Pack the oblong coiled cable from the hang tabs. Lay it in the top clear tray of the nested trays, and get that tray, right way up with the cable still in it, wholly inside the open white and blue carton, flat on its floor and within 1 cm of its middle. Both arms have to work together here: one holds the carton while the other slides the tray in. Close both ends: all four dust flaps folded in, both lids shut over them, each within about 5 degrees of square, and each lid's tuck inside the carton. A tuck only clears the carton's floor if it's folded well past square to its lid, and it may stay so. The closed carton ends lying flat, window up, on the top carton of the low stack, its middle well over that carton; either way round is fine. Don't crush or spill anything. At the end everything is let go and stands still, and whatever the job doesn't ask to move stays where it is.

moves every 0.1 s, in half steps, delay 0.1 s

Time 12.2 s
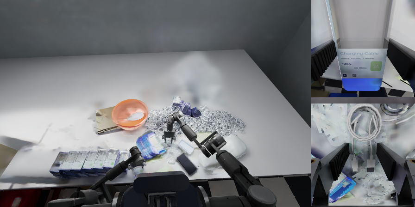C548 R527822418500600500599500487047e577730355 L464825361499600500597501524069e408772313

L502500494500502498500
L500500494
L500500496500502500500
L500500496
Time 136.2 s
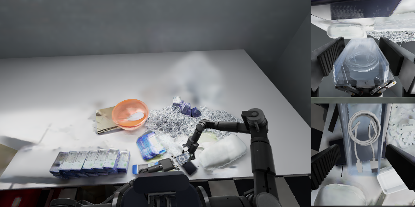C548 R556805375482597482462510592073e633678360 L554807374590523537463500593058e417782287

R500506500
R500506500
R498504500
R498504498
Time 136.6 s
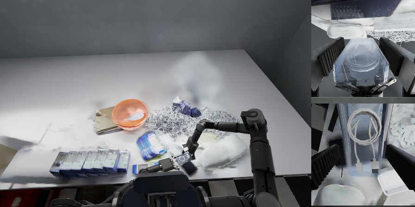C548 R556806375482596481462511592073e633679360 L554807374590523537463500593058e417782287

R500504498
hold
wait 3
R500500500500500500493
R500500500500500500493
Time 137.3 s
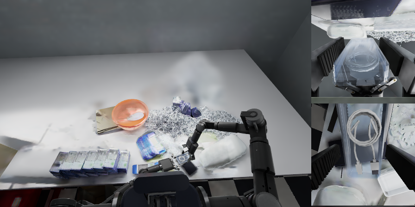C548 R556806374481596481462511592072e633679360 L554807374590523537463500593058e417782287

R500500500500500500485
R500500500500500500485
R500500502500500500485
R498500500500500500493
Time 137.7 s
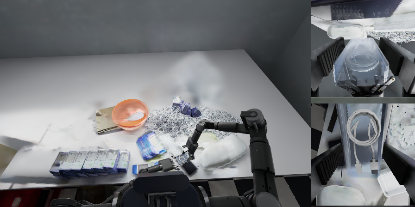C548 R556806375481596481462511592063e633679360 L554808374590523536463500593058e417782287

R500502500500500500493
R500500500500500500493
hold
hold
